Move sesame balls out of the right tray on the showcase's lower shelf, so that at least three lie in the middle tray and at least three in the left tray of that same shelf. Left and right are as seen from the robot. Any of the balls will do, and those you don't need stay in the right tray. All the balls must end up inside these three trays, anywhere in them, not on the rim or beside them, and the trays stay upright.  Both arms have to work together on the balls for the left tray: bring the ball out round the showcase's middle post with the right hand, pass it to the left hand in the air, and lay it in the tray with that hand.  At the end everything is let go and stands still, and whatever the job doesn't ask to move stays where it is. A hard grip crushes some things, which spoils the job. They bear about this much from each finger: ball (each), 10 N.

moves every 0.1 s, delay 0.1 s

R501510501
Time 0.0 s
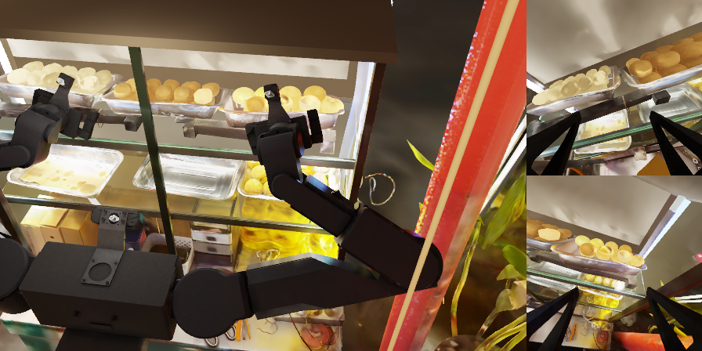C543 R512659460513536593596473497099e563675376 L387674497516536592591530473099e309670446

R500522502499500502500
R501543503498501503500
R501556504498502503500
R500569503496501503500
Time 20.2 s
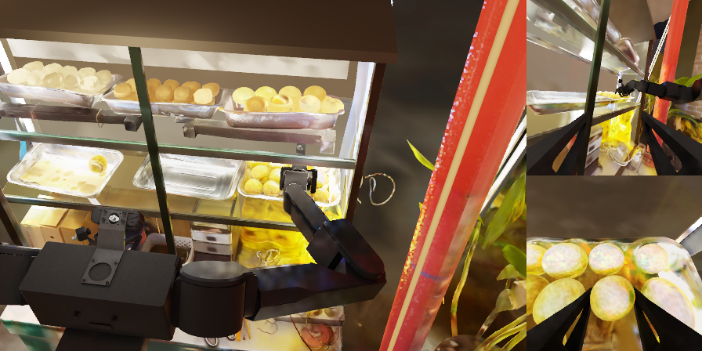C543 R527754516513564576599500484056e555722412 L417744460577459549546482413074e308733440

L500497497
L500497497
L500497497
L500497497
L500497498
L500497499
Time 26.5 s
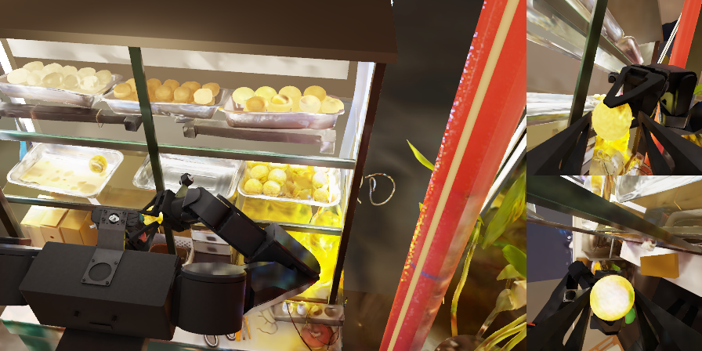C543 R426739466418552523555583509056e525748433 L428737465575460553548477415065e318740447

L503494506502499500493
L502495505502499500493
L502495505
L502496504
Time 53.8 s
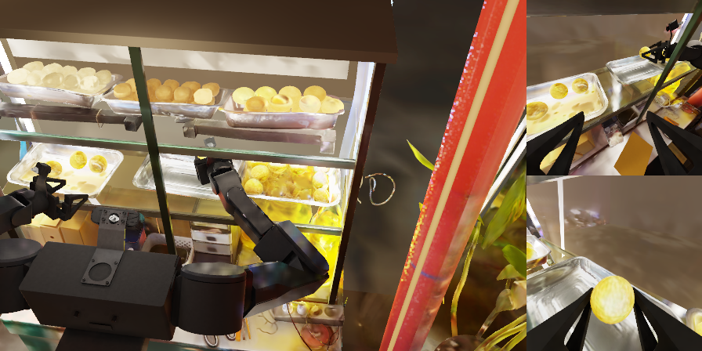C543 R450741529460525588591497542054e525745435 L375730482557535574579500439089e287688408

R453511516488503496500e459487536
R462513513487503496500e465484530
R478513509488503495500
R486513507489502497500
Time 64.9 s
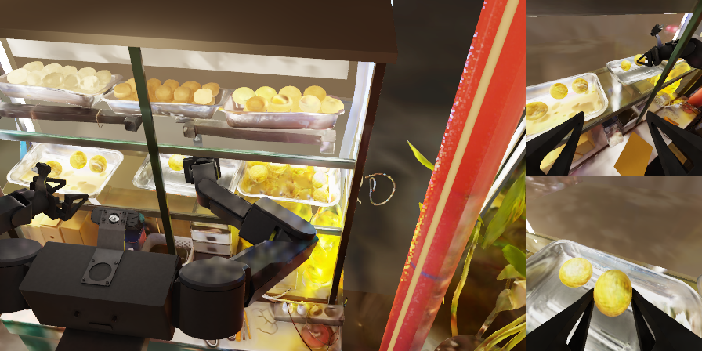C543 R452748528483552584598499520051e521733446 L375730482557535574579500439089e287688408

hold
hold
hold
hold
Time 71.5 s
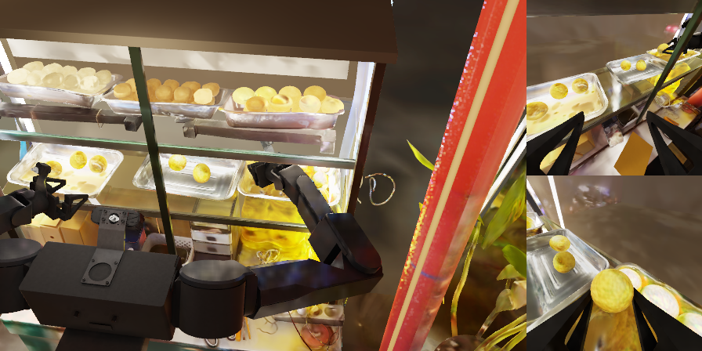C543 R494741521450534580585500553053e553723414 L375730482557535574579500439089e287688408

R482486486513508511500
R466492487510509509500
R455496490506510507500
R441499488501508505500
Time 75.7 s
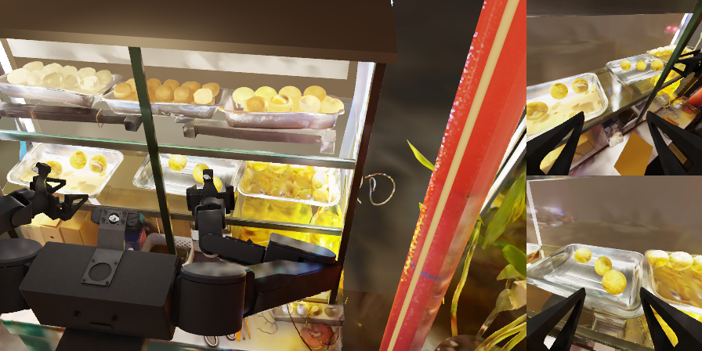C543 R465740490488526596599504512086e536740427 L375730482557535574579500439089e287688408

R515481465499493505506
R512485472498494504500
R508492485499498502500
R507495494
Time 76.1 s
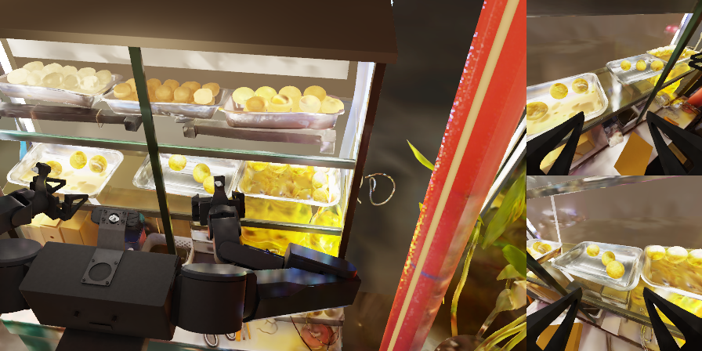C543 R468736482480528594598509519089e543738420 L375730482557535574579500439089e287688408

R504499498
R503499498
R503500498
R503499499
R503500499
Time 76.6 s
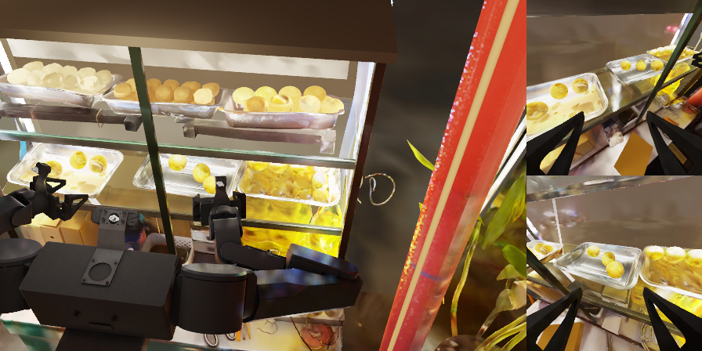C543 R468735482480528594598509518089e544738419 L375730482557535574579500439089e287688408

R503501499
R502500499
hold
hold
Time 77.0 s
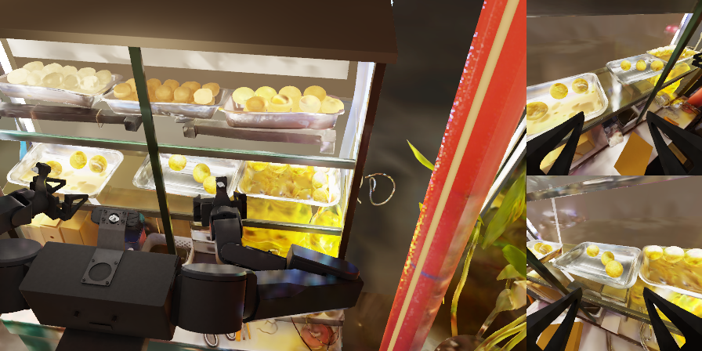C543 R468735481480528594598509518089e544738419 L375730482557535574579500439089e287688408

hold
hold
hold
hold
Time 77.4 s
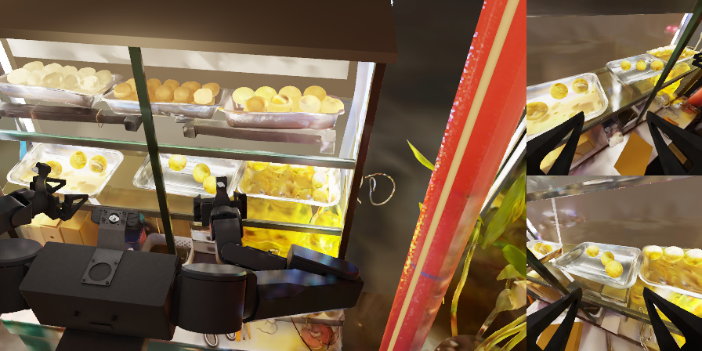C543 R468735481480527594598509518089e544738419 L375730482557535574579500439089e287688408

hold
hold
hold
hold
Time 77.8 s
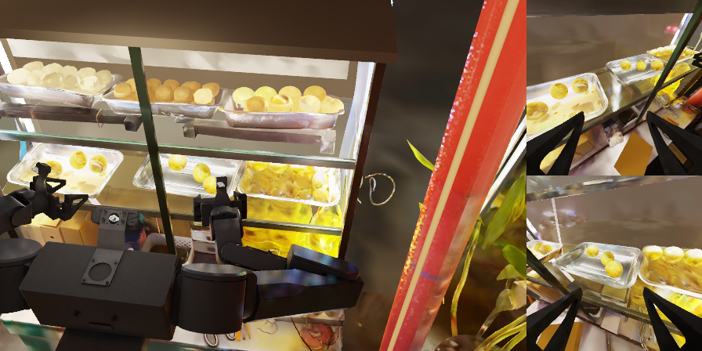C543 R468735481480527594598509518089e544738419 L375730482557535574579500439089e287688408

hold
hold
hold
hold
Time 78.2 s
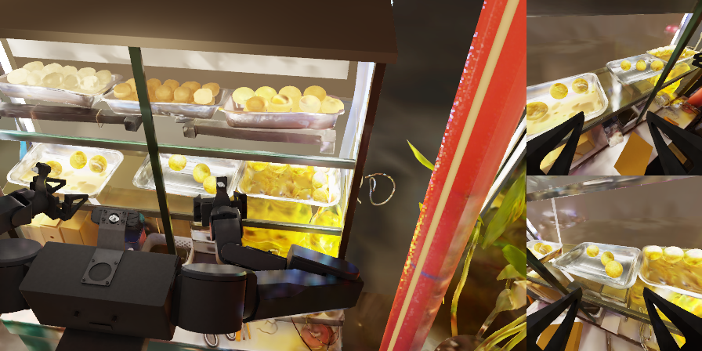C543 R468735481480527594598509518089e544738419 L375730482557535574579500439089e287688408

done
